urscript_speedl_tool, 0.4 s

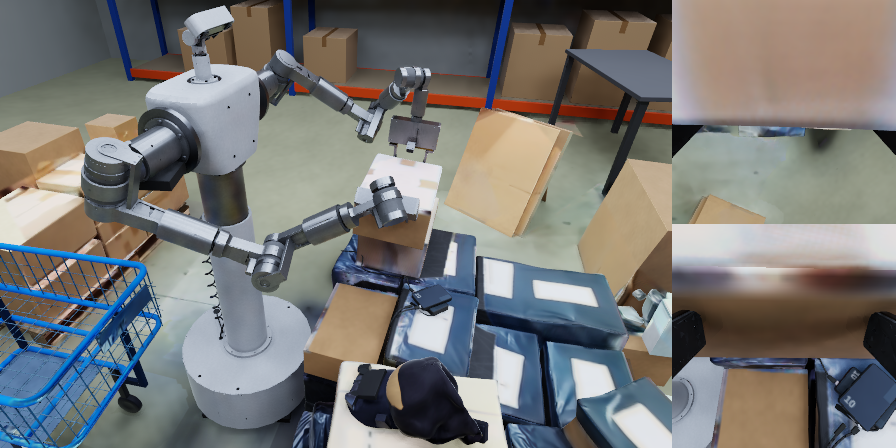R 161 713 1091, 18 71 69, 95 5 -29, 94. L 257 719 1407, -8 100 -6, -96 -6 29, 94. Camera 1167, 0 56 83, 100 0 0

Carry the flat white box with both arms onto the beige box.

speedl(in_tool([0.088, 0.011, 0.154, -0.05, 0.05, 0.11]), a=5) # right
rq_move(0) # right
speedl(in_tool([-0.173, -0.045, 0.022, -0.05, 0.00, 0.10]), a=5) # left
rq_move(0) # left
